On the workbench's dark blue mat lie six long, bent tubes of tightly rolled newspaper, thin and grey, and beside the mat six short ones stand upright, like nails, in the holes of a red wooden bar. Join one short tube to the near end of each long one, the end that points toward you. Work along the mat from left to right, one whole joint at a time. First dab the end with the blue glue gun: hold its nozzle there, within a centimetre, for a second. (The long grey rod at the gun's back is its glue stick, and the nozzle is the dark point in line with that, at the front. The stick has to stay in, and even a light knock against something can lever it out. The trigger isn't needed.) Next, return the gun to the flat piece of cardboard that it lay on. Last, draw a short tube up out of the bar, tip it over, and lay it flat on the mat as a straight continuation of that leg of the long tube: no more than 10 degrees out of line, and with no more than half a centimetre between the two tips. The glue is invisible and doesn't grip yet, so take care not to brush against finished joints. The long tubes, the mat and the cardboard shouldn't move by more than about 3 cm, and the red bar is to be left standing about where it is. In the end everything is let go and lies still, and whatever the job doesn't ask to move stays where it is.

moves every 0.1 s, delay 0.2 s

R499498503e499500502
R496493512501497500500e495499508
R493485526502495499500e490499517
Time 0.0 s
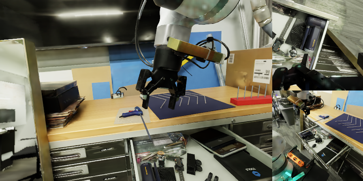C513 R514538339477597491412475459084e595430256

R490476544503491498500e483498529
R492470561503488496500e476499541
R495467576503486495500e471501552
R500466588503485493500e468504560
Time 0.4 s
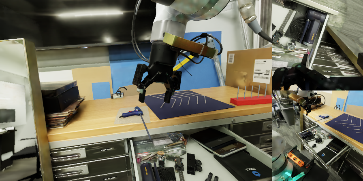C513 R512533345477597493414477454084e594430259

R506468595503485492500e466508566
R512471599503486490500e466513569
R517474598503487489500e468517569
R522478593503488488500e470520566
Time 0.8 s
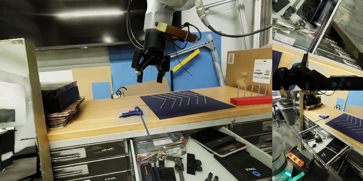C513 R512522369483598496420484442084e587430272

R524481584502489489500e474522561
R524484572501491489500e479522554
R522487558501492491500e483520544
R516491541500494493500e488516532
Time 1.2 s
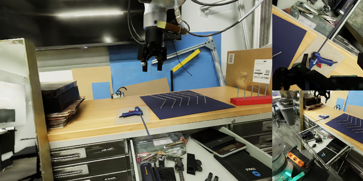C513 R519516394493600499426494434084e580434288

R510494524500496495500e492511521
R506496513500497496500
R504496506500498497500
R504496503499498498500
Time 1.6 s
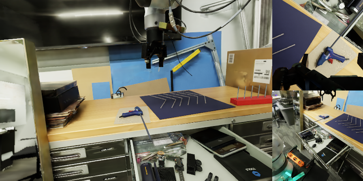C513 R523514405498600500428499430084e577438297

R504497502
R504498502
R504499503
R503499502
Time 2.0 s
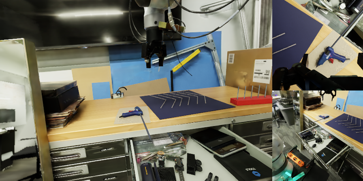C513 R523513406499600500429499430084e577439298

R502500502
hold
hold
hold
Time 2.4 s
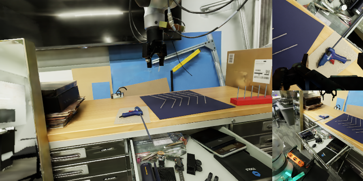C513 R524513407500600500429500429084e576439299

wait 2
R497502500500498500500e499500500
R490510503500492500500e495504506
R479521508500484500500e489510513
R466535513501476500500e482517522
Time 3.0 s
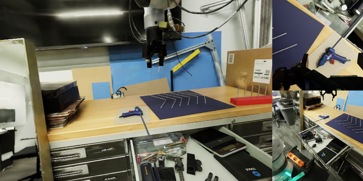C513 R523513407500600499431499428084e576440299

R454548518501468500500e475524529
R445559521502462500500e469531533
R440566521502458501500e464537535
R439570519502456501500e462541533
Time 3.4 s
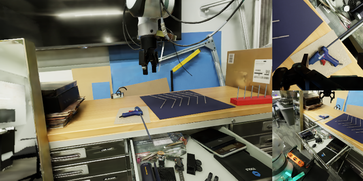C513 R515523408500600498451498413084e572443304

R440569516502456501500e463543530
R445565514502459501500e465542526
R451557511503463501500e469539520
R460546510503470501500e474533515
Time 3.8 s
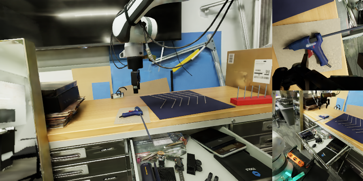C513 R498544411501600497494497400084e562454313

R472530509503479501500e481523509
R483514509503488501500e489513504
R491503509504494501500
R495498508504498501500
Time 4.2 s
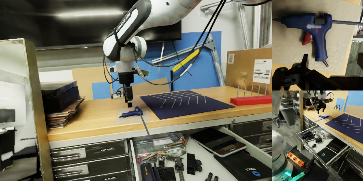C513 R487559411501600497524497403084e555463318

R496497506503499501500
R497499505503500501500
R497500504
R497500503
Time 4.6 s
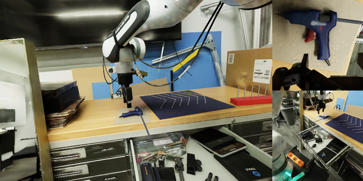C513 R486559412500600498527498404084e555465319

R498501500
R499501499
R500502498
R501502498
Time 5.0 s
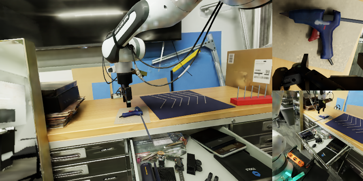C513 R485559414500600500527500404084e554465319

R501501498
R500500497
R500500497
R499499498
